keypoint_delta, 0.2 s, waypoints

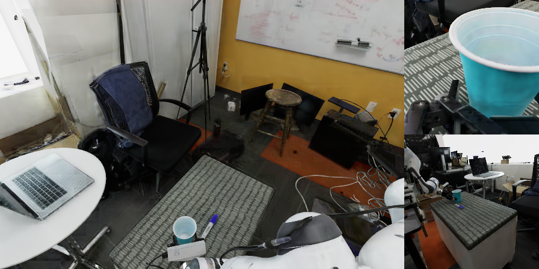R -21 909 431, -19 38 90, 98 0 21, 88. Camera 951, 4 62 78, 100 -6 0

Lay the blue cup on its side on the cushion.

R498496498507501501498500498
